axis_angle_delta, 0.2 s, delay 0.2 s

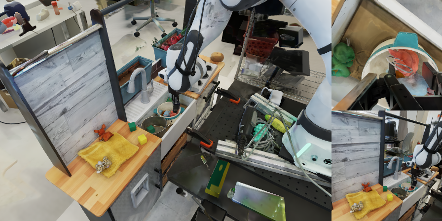R 560 -86 100, -1 0 -100, -62 79 1, 44. Camera 103 625 926, 41 -57 -71, -81 -59 0

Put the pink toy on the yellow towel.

position: 0.4 -0.1 -1.8; rotation: -0.42 -0.59 0.69 0.6; gripper: 4.4
